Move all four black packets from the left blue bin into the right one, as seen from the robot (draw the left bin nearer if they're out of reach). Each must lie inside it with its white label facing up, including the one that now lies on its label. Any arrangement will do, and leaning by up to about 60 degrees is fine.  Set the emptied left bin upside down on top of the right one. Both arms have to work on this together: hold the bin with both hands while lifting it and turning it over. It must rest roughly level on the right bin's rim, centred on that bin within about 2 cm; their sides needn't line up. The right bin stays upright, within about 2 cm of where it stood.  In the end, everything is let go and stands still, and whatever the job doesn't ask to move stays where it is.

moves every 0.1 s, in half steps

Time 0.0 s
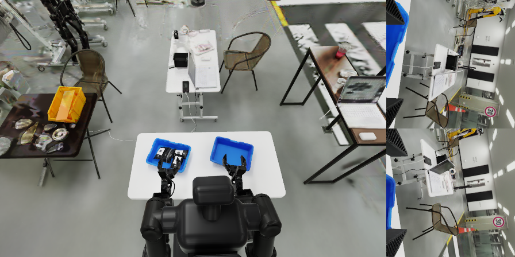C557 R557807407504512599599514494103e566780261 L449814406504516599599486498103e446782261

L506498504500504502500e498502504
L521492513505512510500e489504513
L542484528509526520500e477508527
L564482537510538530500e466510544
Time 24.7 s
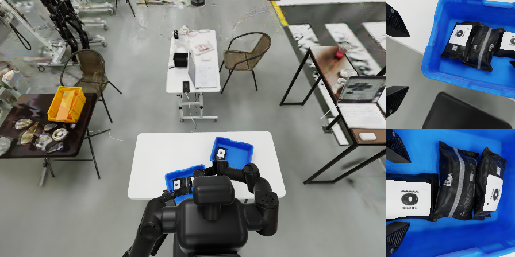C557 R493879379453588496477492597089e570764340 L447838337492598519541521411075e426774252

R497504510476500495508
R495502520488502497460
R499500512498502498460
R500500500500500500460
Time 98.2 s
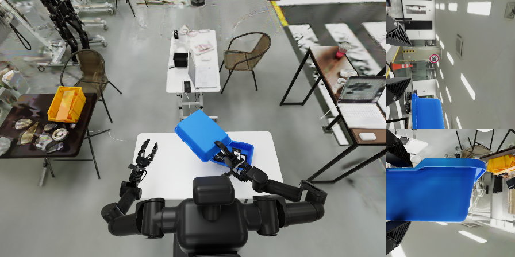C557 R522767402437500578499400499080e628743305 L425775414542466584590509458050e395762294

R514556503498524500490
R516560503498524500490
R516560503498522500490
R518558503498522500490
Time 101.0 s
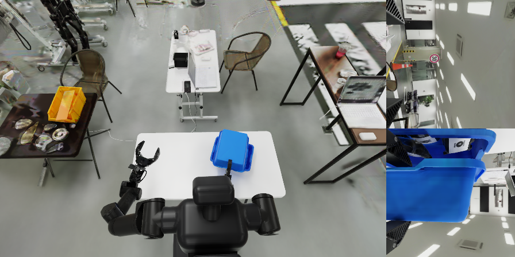C557 R556838404526501597499400501080e577784293 L426775414543467584590509458103e395762294

R504506504
R504504504e501498514
R506504504502502498490e501498516
R506504504502504498490
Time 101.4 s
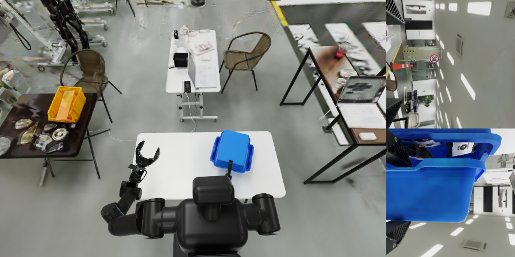C557 R558840404528501596499400501080e576784295 L426775414543467584590509458103e395762294

R502502504
R502502504
R504504504502502498490
R502502504
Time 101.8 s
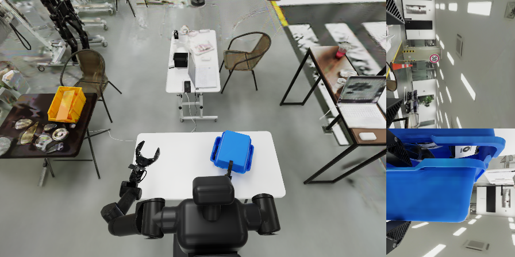C557 R559842404530501595499400501080e574784296 L426775414543467584590509458103e395762294

R498498504
R498494504
R498494504
R498494502
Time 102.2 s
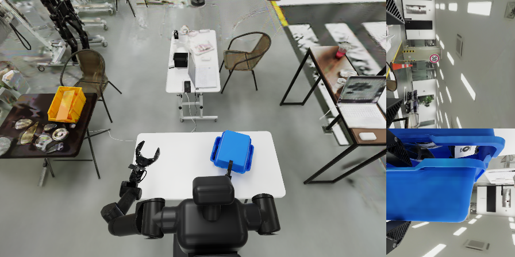C557 R558841404530500595499400501080e573784296 L426775414543467584590509458103e395762294

R500498502
hold
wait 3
R500502500
R500504500
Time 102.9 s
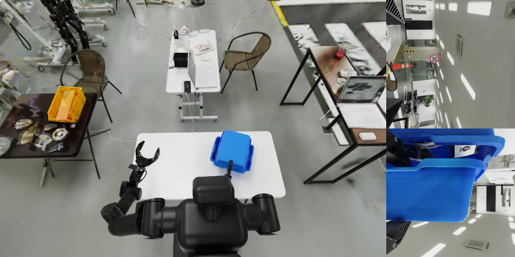C557 R558841404530500595499400500080e573784296 L426775414543467584590509458103e395762294

R498510500
R496516500
R494522500
R494524498
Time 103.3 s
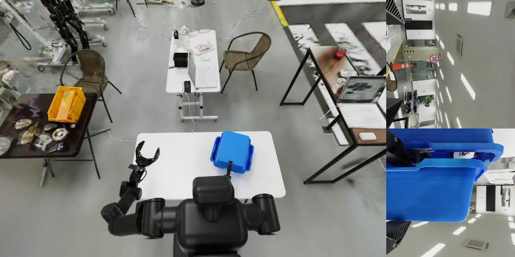C557 R558845404530500595498400500080e571784298 L426775414543467584590509458103e395762294

R494526498e489498519
R494524496e491498521
R490512503
R492510504
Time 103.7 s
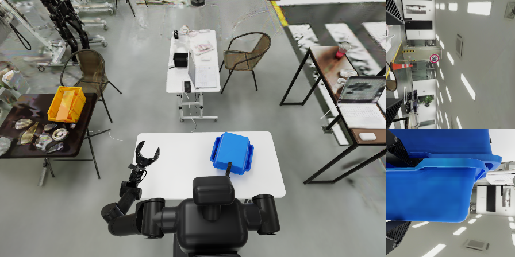C557 R557848404530500595498400500080e568784301 L426775414543467584590509458103e395762294

R496514504
R496514504
R498512506
R498510508
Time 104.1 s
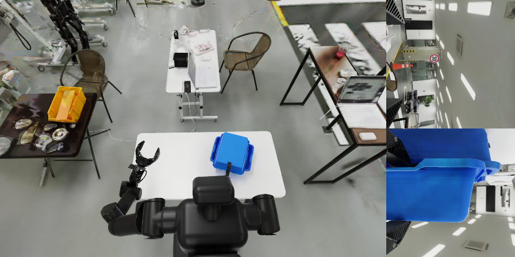C557 R557851405530500595498400500080e566784303 L426775414543467584590509458103e395762294

R500506506
R500504502e505498510
R500504498e508498508
hold
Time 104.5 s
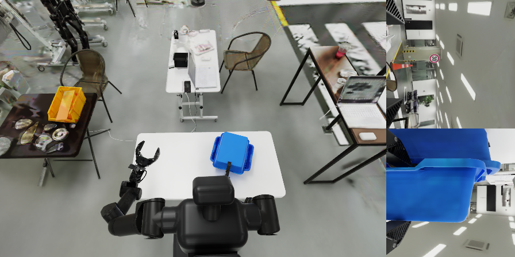C557 R557851406530499595499400500080e566784305 L426775414543467584590509458103e395762294

R500504498
R500504498
R500504498
R500504498
R500504498
R500504498
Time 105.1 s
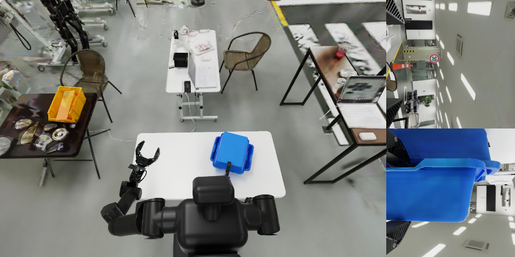C557 R557851406530499595499400500080e566784305 L426775414543467584590509458103e395762294

hold
hold
hold
R500502498498500500524
R500502498498500500524
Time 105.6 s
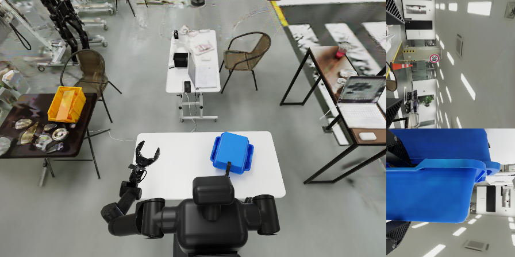C557 R557851406530500595498400501087e566784305 L426775414543467584590509458103e395762294

R500502498500500500521
R500498500500500500511
hold
hold
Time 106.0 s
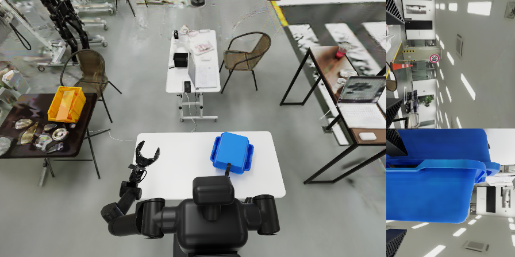C557 R557851406530500595499400501103e566784304 L426775414543467584590509458103e395762294

hold
hold
R495500482
R490500464
R490504472
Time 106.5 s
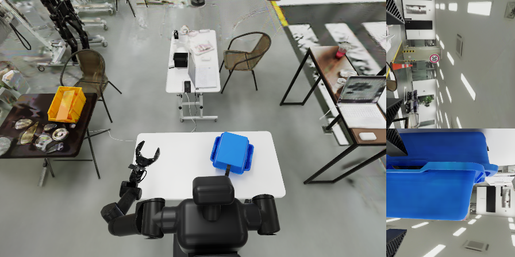C557 R556851402530500595498400501103e567784302 L426775414543467584590509458103e395762294

R493502476
R491498476
R490502472
R495502482e510500499
